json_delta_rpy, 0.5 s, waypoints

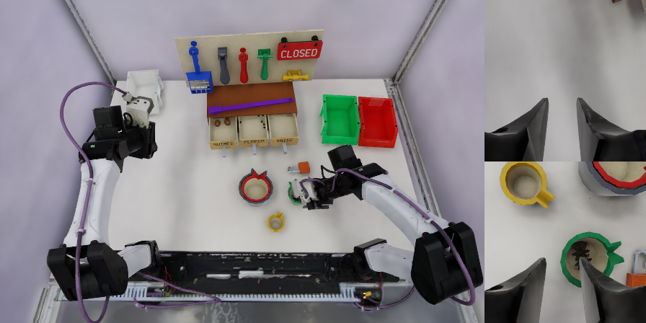R 185 -143 86, -1 72 -69, 96 21 20, 36. L 311 308 201, 68 -18 -71, -25 -97 0, 28. Camera -166 14 957, 49 3 -87, 1 -100 -3

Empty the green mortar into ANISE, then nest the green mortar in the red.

{"right": {"position": {"x": 8.1, "y": 0.9, "z": -39.3}, "rotation": {"roll": -0.1, "pitch": -0.3, "yaw": 0.0}, "grip": 0.44}, "left": {"position": {"x": 0.1, "y": 0.1, "z": 0.2}, "rotation": {"roll": -0.1, "pitch": 0.0, "yaw": 0.0}}}
